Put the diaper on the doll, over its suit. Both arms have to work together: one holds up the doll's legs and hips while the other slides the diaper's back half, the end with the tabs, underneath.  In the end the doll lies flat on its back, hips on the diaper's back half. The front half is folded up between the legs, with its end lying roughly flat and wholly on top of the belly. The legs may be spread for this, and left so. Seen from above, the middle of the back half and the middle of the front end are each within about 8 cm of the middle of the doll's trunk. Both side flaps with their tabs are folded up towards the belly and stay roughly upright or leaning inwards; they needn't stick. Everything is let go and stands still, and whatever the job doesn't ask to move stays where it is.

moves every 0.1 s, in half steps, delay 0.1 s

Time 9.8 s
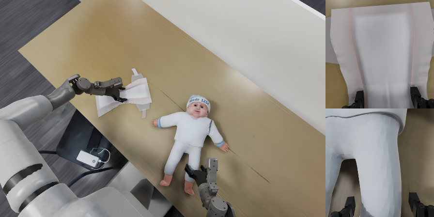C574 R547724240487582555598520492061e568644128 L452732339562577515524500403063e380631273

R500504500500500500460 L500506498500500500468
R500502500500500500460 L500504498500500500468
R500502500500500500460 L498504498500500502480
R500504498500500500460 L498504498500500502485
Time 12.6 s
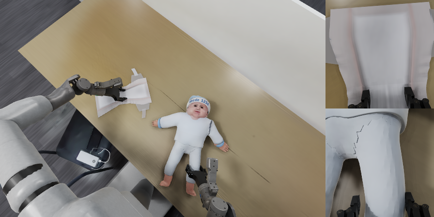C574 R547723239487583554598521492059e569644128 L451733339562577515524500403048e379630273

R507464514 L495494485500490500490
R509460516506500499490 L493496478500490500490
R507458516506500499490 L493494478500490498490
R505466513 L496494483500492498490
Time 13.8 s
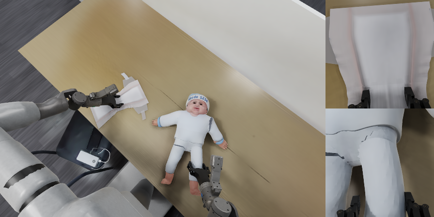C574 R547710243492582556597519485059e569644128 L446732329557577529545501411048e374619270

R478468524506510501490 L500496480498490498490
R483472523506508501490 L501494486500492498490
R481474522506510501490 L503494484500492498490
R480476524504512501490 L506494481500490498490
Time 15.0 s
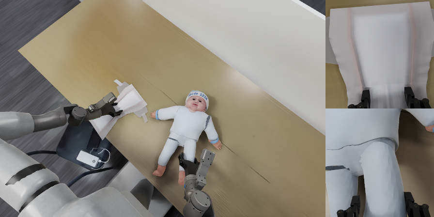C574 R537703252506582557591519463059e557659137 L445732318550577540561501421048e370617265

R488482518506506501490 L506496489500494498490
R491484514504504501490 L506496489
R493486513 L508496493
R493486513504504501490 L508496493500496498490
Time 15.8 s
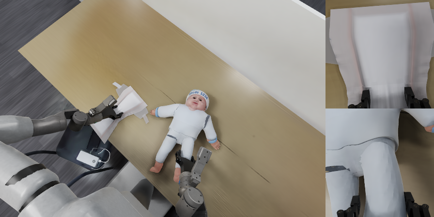C574 R534702254509581557589519458059e553663141 L445732315548577542566501425048e369618263

R495490511 L506498493
R495490511504504501490 L508496492498496498490
R496490509 L508494493500496498490
R496490509502504500490 L508496493500496498490
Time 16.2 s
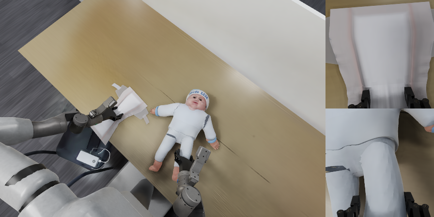C574 R533702255510581557588520456059e551664142 L445732313546577544568501427048e369618262

R495490511e482512508 L508496493500496498490
R495490511504504501490 L508496493500496498490
R498490510504504501490 L510494494
R500490508 L509494498
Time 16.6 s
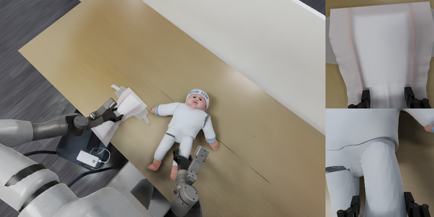C574 R532702255511581557587520454059e549666143 L445732311545577545570501428048e368619261

R501490506 L506496501
R503488507 L504496501
R503488507 L504496501
R503490507 L503496503
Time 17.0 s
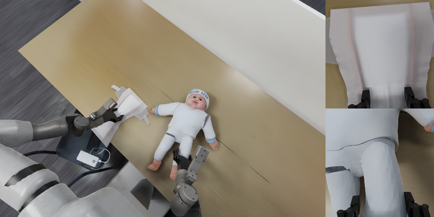C574 R532701256512581557587520454059e549666143 L446732311546577545570501428048e368619260

R501494504 L503498503
R502496502
hold
hold
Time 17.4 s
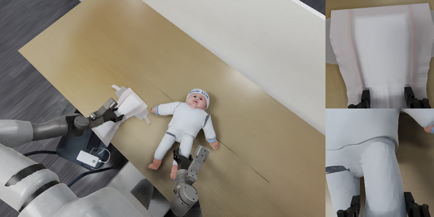C574 R532701256512581558586520454059e549666144 L446732312546577545570500428048e368619260

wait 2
R500496502 L499500487500498500490
R502494502 L499500475500496500490
R501492504 L499500467
R502492502 L497502467498496500490
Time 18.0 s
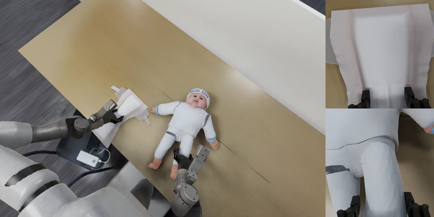C574 R532699257512581558586521454059e549666144 L446732308545576546571500430048e368619259

R502492502 L497502469
R502494502 L499502477
R502494502 L505500479500498500490
R502492502 L511500476
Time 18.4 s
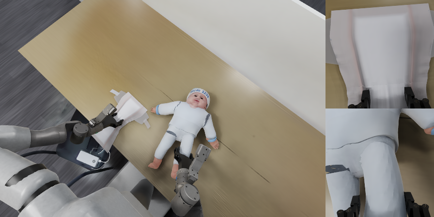C574 R532698257512581558586521454059e549666145 L446732303544577547573500431048e367619257

R501490504e487506505 L518500473
R501490504e487508505 L520500476500498500490
R500492502 L517500477
R500494500 L519498478
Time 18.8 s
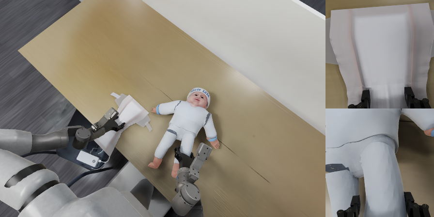C574 R533696258512581558586521454059e548667146 L449732298544577547573500432048e367622255

R502494502 L521498480
R501492504 L523500478
R501492504 L525500481
R502492502 L525500481500498500490
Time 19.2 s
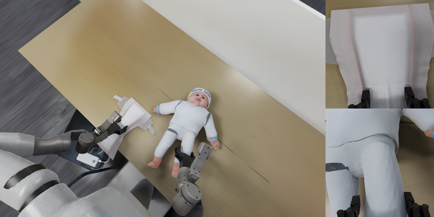C574 R533695259512581558586521454059e547667147 L453732294543577547573500432048e367625253

R502494502 L517498487
L518498485
L518498483
L521498480
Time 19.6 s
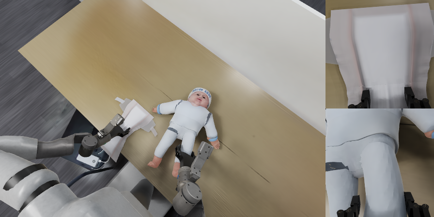C574 R533694259512581558586521454059e548667148 L457732291543577548574500433048e368628251

L520500484
L518500485
L515498487500498500490
L512498490
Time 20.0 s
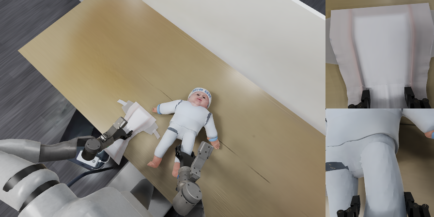C574 R533694259512581558586521454059e547667148 L460732288542577548575500433048e369632249

L512498490
L512500490
L510500490
L510498492
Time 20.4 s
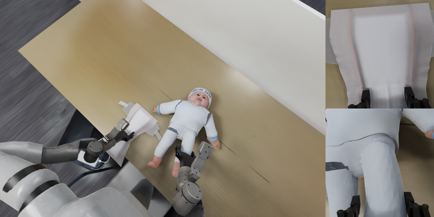C574 R533694259512581558586521454059e547667148 L462732286542577548575500434048e369634248

L510498494
L510500494
L508500493
L506500493
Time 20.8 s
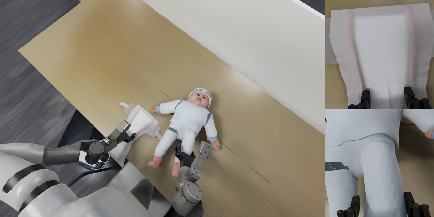C574 R533694259512581558586521454059e547667148 L463732285543577548575500434048e370635247

L505498495
L507498495
L507498495
L508500493
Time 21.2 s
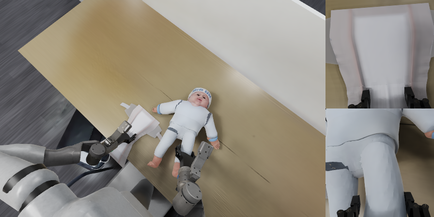C574 R533694259512581558586521454059e548667148 L465732284542577548575500434048e370636246

L508500493500498500490
Re510496500 L507498495
Re510494500 L507498495e503504505
L507498495
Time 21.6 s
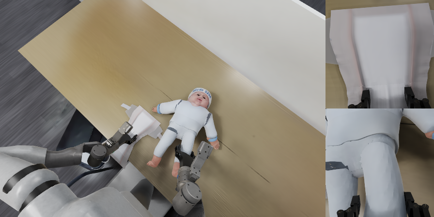C574 R533694259512581558587520454059e548667148 L466732283542577548575500434048e371638245

L505500497
hold
hold
hold
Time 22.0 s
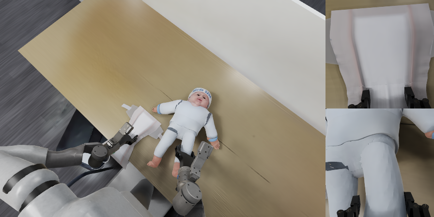C574 R533694259512581558586520454059e549667148 L467732282542577548575500434048e371638246

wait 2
L498500500500500500514
L500500500500500500512
L500500500500500500509
hold
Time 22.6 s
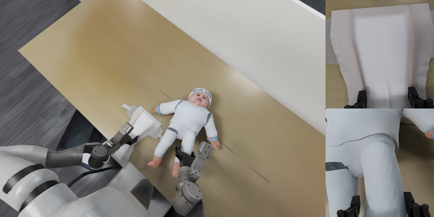C574 R533694259512581558586520454059e549667148 L467732282542577548575500434058e371638246

hold
hold
L497488503
L495476505
L494470507
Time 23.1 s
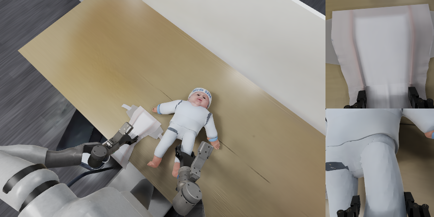C574 R533694259512581558586520454059e549667148 L466730283542577548575500434058e370636247

L494476507
L493484515500514500500
L491490523500528500500
L489494524502524502500
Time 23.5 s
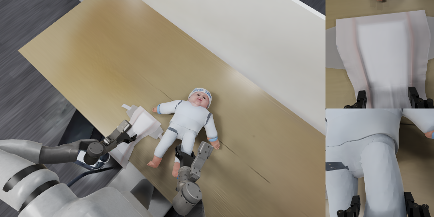C574 R533694259512581558586520454059e549667148 L465726285548577543568499427058e369629253

L487498524502522502500
L491500525500528502500
L488500528502526502500
L488500528502526502496
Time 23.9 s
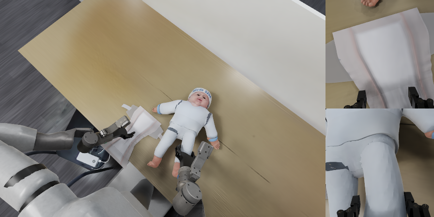C574 R533694259512581558586520454059e549667148 L464725289554577534554500416058e370618264

L486502526502528502500
L488502526502524502500
L487502524500524502500e507478514
L488500528500528502500
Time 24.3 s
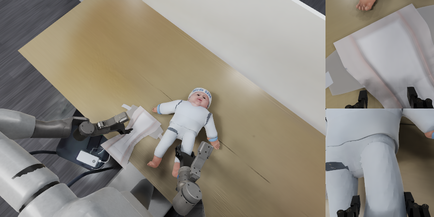C574 R533694259512581558586520454059e549667148 L462725293560577523536499407055e373611271

L486500528502524502500
L487500530502524502500e493508486
L490500528502528502500e496510491
L492496535504522499500
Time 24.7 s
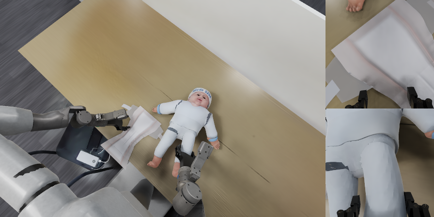C574 R533694259512581558586520454059e549667148 L460726298561578510516500401055e373610271

L493496533502522498495
L491498533500528500495
L493498533502524502500
L491500531503524503500e527488537
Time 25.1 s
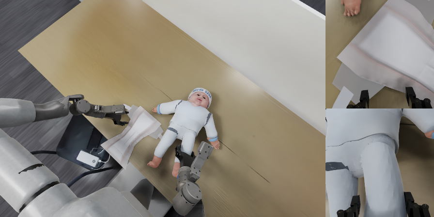C574 R533694259512581558586520454059e549667148 L458725303563578499499500400051e376609276

L490500527502530500500e544476553
L490500528502526500500
L489504524499524504500
L487502524499526504500e571468560
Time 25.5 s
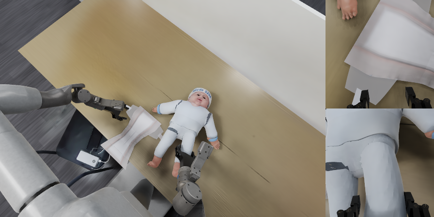C574 R533694259512581558586520454059e549667148 L457725308561578487479500402051e385605285

L488502526502526502500e572472557
L482504525501524504494
L488504520500520502494
L492502519502520500500
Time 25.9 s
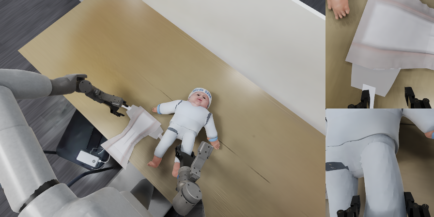C574 R533694259512581558586520454059e549667148 L455725312557578477462500407046e396602294

L494500517502518500500
L495500511500510502500
L497502512
L497504512
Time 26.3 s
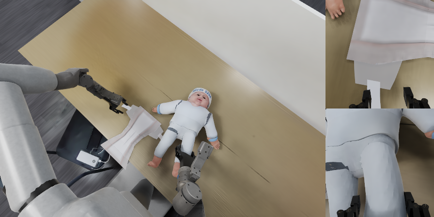C574 R533694259512581558586520454059e549667148 L453725315555579472455500411045e400602296

L497504514
L497502512500502500500
L498502510
L498502510
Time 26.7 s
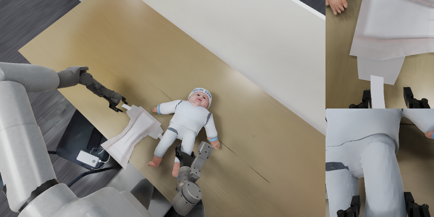C574 R533694259512581558586520454059e549667148 L453726317554579472454500411045e402603297

L498502508
L500502508500502500500
L500502508
L498500508
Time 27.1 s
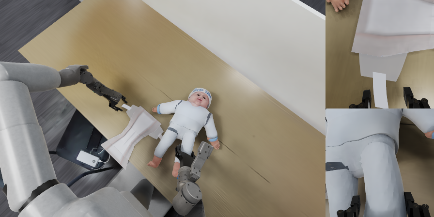C574 R533694259512581558586520454059e549667148 L452726318554579471453500411045e403604298

L498500508
L500502508
L500502508500502498500
L498502508
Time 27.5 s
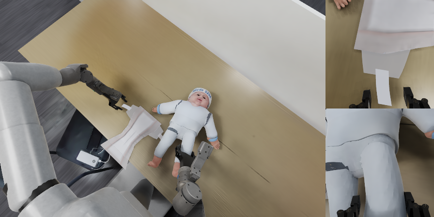C574 R533694259512581558586520454059e549667148 L452726320554579471453500412045e404605298

L498502510
L499500506
hold
Le509498504
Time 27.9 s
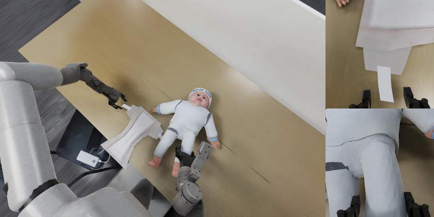C574 R533694259512581558586520454059e549667148 L451727321554579471453500412045e405605299

Le509498504
hold
hold
hold
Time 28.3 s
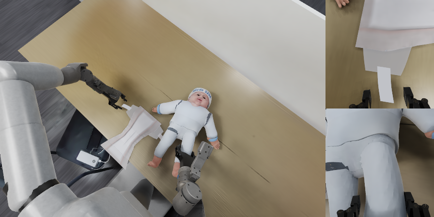C574 R533694259512581558586520454059e549667148 L451727321554579471453500412045e406605299

L499498504e504498501
L492494510502500502500e498492500
L479486520505500505500e491486496
L467478528507498506500e481480492
L458472532507496506500e476478489
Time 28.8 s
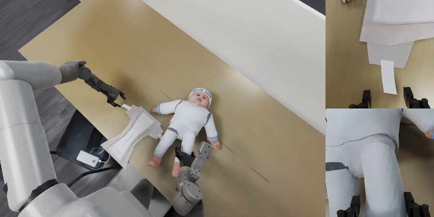C574 R533694259512581558586520454059e549667148 L449725324553580473453501412045e405603299

L450470534507496506500e470476485
L445468535508494508500e465476480
L441466534508492508500e460476477
L445466525507492506500e457482472
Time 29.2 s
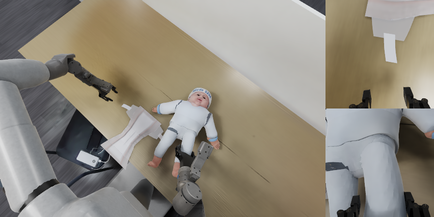C574 R533694259512581558586520454059e549667148 L436718332549585480457504410045e397599294

L447474517505490503500e455490470
L453480510502490502500e456498468
L459488501500492502500e456506468
L472494496500492498500e458514468
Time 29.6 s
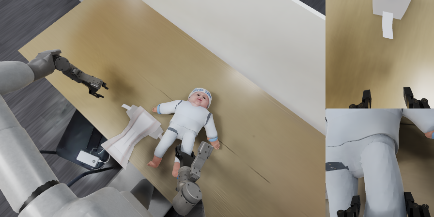C574 R533694259512581558586520454059e549667148 L426714334547587485462504408045e389598288

L486502487499492496500e464522470
L504510480495496495500e469530473
L521514478495498495500e476538478
L533516479495500493500e483540482
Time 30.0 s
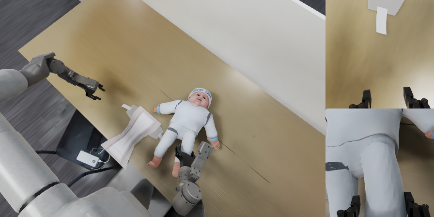C574 R533694259512581558586520454059e549667148 L424716330549586484466503406045e382604283

L548516476494504490500e490546488
L558516478494506490500e497546493
L562516477493508492500e502544498
L568512480495510493500e510540502
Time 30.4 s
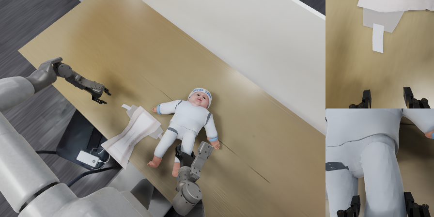C574 R533694259512581558586520454059e549667148 L434720325553582478462500408045e381612281

L567506484497510493500e513534507
L562504487497510493500e515528507
L554502487497510495500e514524509
L545500491499508496500e513520507
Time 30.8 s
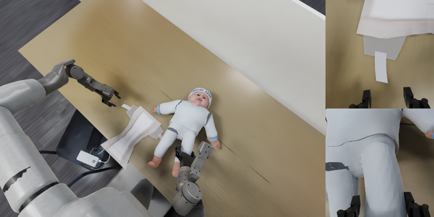C574 R533694259512581558586520454059e549667148 L446721322554580473456500410045e383618282

L532500495500506498500e509512506
L518500494e507506504
L507500495e503502503
hold
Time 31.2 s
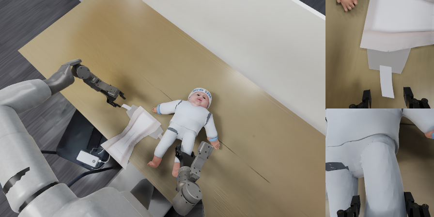C574 R533694259512581558586520454059e549667148 L451721322554579472454500411045e384621283

hold
hold
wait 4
L502510498
L504518499
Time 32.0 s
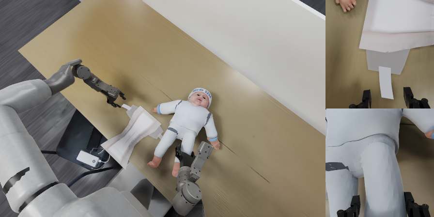C574 R533694259512581558586520454059e549667148 L451722321554579471453500412045e385621283

L504522499
L502520498
L502514498
L500512500
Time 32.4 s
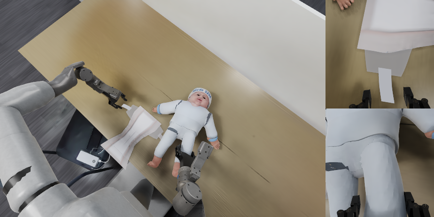C574 R533694259512581558586520454059e549667148 L452726321554579471453500412045e386624283

L500514500
L502514500
L502512500
L502510500
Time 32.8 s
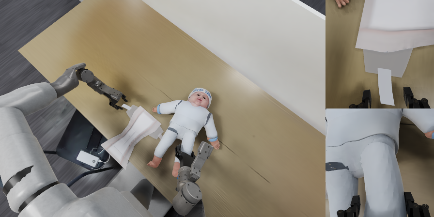C574 R533694259512581558586520454059e549667148 L452728320554579471453500412045e387626283

L502510500
L502510500
L500508500
L500506500
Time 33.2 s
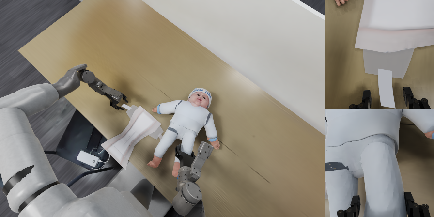C574 R533694259512581558586520454059e549667148 L453730320554579471453500412045e387627283

L500508502
L500508502
L498508502
L498508500
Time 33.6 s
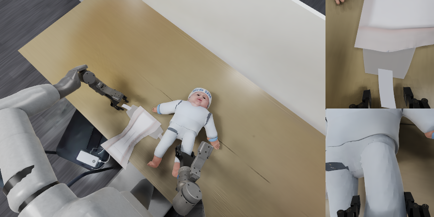C574 R533694259512581558586520454059e549667148 L453731320554579471453500412045e388628283

L498508500
L500506502
L500506502
L500506500
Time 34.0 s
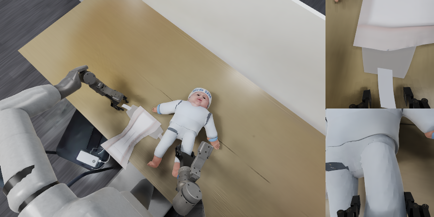C574 R533694259512581558586520454059e549667148 L453732320554579471453500412045e388630283

L498506500
L500506502
L498506502500500500476
L498506502500500500476
